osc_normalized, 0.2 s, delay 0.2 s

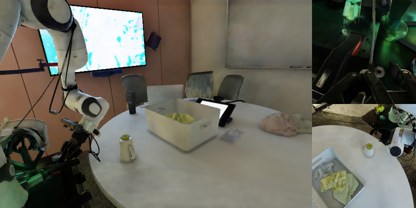R 159 194 34, -74 -26 -63, -34 94 1, 31. Camera 225 -549 473, 50 81 -30, 84 -54 -6

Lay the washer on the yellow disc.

[-0.002, 0.001, 0.022, 0.000, -0.002, -0.005, 1.00]
